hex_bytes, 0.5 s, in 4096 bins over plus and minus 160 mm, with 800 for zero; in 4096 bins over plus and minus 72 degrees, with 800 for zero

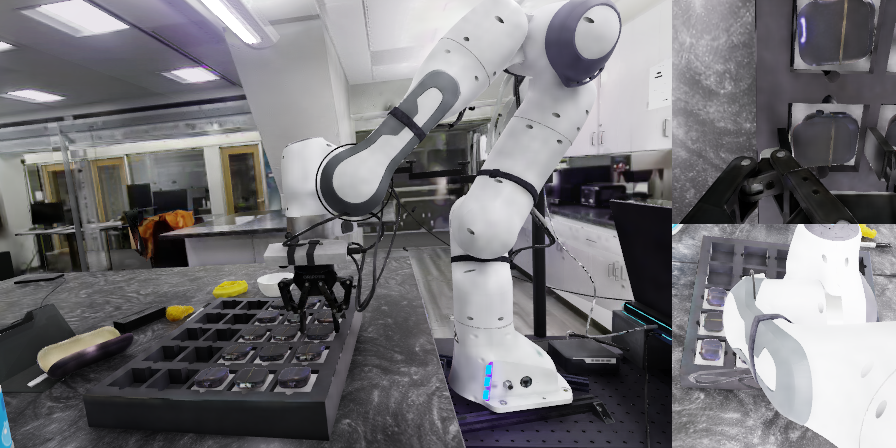R -53 280 666, 0 100 0, -99 0 15, 56. Camera 349, -1 13 99, 100 8 0

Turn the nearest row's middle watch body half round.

8008047FC801803805A3C
